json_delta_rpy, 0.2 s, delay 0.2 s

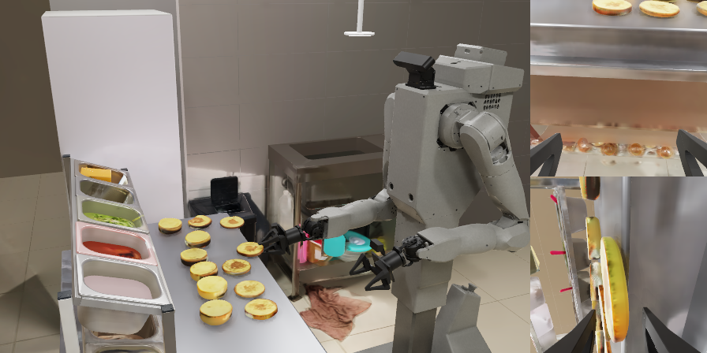R 655 -90 9, 98 -3 -21, -21 1 -98, 36. L 451 245 17, 93 -1 -35, 0 -100 2, 89. Base. Camera 1275 1469 895, -35 -87 -34, -93 38 0

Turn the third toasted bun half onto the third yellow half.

{"right": {"position": {"x": 4.0, "y": -0.5, "z": -0.8}, "rotation": {"roll": -0.1, "pitch": 0.0, "yaw": -0.2}}}
